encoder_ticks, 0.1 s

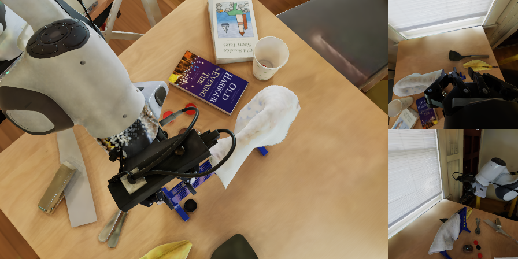R joints -28 5 23 -135 -37 173 -132, 634 -21 298, 56 -9 -82, -27 -96 -8, 41. Camera 687 -45 941, -16 20 -97, 77 64 0
1730,2106,2309,514,1626,4014,541,41

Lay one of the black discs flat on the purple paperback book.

1710,2128,2359,603,1884,3809,347,41
